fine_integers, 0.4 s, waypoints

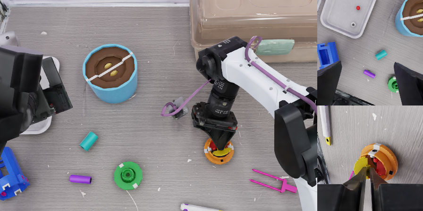R 271 -104 52, -54 25 -80, 84 9 -54, 8. L 281 284 257, 63 28 -73, 40 -92 -1, 90. Camera 0 8 856, 42 4 -90, 2 -100 -4
27101,-10399,5174,-17758,-17948,2872,804,28084,28429,25721,-27260,-5605,-10766,9020

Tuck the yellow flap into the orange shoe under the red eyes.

27141,-10450,4257,-17693,-17730,2905,144,28102,28427,25745,-27256,-5611,-10783,9020
